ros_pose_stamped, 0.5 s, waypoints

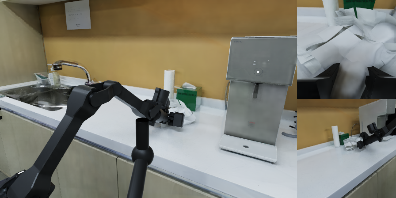R 633 -44 20, 88 14 -46, 16 -99 0, 35. Camera -128 -426 381, 81 51 -29, 54 -84 0
pose: {position: {x: 0.6334, y: -0.0442, z: 0.0200}, orientation: {x: -0.852, y: -0.068, z: -0.517, w: 0.040}}
gripper: {position: 0.0353}

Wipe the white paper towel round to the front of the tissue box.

pose: {position: {x: 0.6360, y: -0.0463, z: 0.0088}, orientation: {x: -0.858, y: -0.065, z: -0.509, w: 0.040}}
gripper: {position: 0.0365}
